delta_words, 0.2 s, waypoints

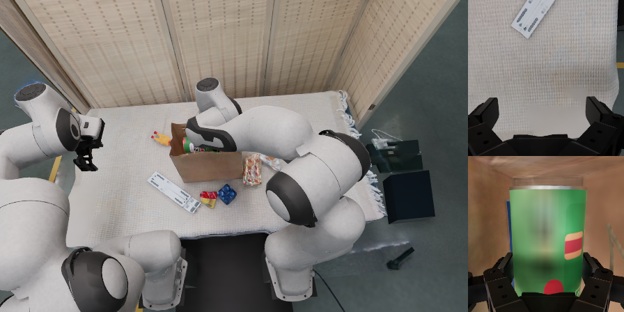R -83 920 556, 1 100 -2, 8 -2 -100, 63. L -480 791 421, 1 100 0, 4 0 -100, 85. Camera 1132, -1 88 47, 100 1 0

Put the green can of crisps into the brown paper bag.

R left 5 down 48 near 2 tipaway 1 close 10 L right 0
